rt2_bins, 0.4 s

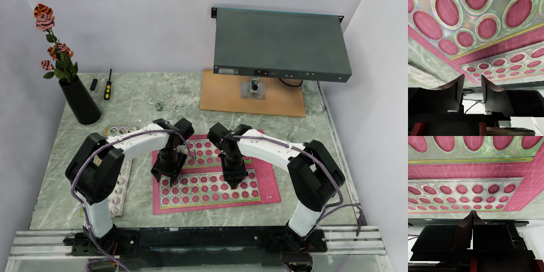R 183 -114 45, -2 -3 -100, 8 -100 2, 0. L 207 120 32, -5 4 -100, -35 -94 -2, 43. Camera -170 6 949, 52 -2 -85, -2 -100 1

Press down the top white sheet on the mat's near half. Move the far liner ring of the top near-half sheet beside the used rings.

0 128 128 128 128 128 128 255 127 128 128 128 130 129 125
